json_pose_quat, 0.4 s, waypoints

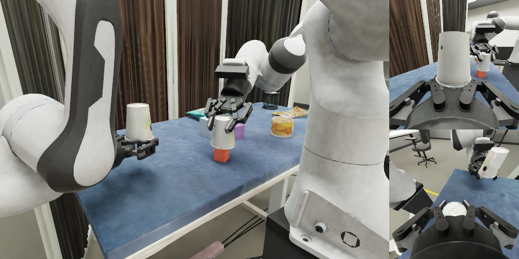R 307 249 111, -33 70 -64, 90 43 0, 46. L 383 440 88, 46 -88 -8, -89 -46 0, 61. Camera -152 632 302, 79 -52 -32, -55 -84 0
{"right": {"position": [0.307, 0.249, 0.111], "rotation": [0.361, -0.485, -0.763, -0.227], "gripper": 0.046}, "left": {"position": [0.383, 0.440, 0.088], "rotation": [0.352, 0.628, -0.379, 0.581], "gripper": 0.061}}

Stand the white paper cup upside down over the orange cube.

{"right": {"position": [0.307, 0.250, 0.111], "rotation": [0.358, -0.486, -0.764, -0.228]}, "left": {"position": [0.383, 0.439, 0.087], "rotation": [0.352, 0.628, -0.382, 0.579]}}
